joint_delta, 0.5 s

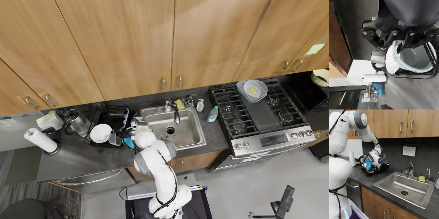R joints 15 21 5 -126 113 127 -60, 562 362 312, 30 91 -30, -9 -28 -96, 39. Camera -89 51 1576, 54 -9 -84, -17 -99 0

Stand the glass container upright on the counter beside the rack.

R502500496499501500499499
